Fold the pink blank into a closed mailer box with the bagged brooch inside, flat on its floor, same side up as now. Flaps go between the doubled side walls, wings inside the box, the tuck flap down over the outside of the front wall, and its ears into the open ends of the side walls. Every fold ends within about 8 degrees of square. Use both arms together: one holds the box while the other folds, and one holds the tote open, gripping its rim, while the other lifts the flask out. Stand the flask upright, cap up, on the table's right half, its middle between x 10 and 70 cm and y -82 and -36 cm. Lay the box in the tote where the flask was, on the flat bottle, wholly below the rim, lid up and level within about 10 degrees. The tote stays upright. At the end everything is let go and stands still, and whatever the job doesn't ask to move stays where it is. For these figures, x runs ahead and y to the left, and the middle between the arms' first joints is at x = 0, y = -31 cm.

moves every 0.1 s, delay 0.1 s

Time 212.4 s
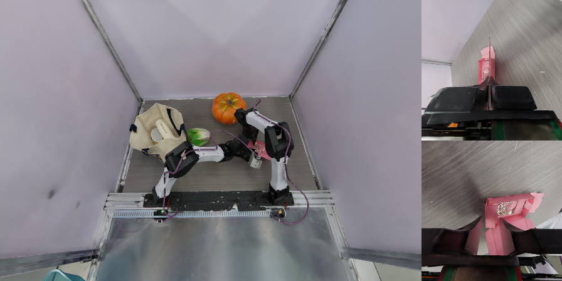C560 R556728374539592504586466461043 L561717349589545501469564430001

R504494502501500494500 L498501505
R506493501501500496500 L498501505
R509492500502500496500 L498501505
R509492499502500497500 L498501505
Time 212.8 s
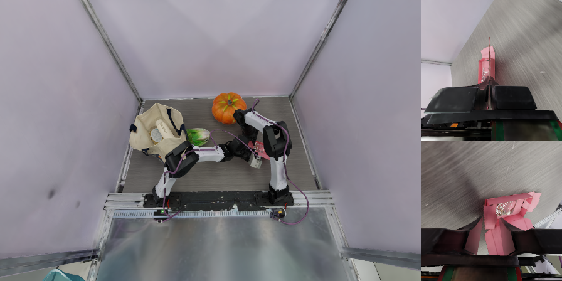C560 R557729374542591503584462462043 L561717349589545501469564430001

R511492499502500497500 L498500505
R510492498502500497500 L498501505
R509492498502500497500 L498501505
R508493498502500497500 L498501505
R508493498502500497500 L498501505
R508492498502500497500 L498501505
R508492498502500497500 L498501505
R507492499 L498501505
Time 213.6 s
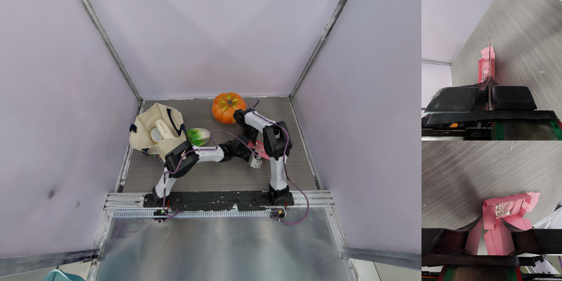C560 R558729373543590503584461462043 L561717349589545501469564430001

R505492500 L498501505
R503493500 L498501505
R502496500 L498501505
L498501505
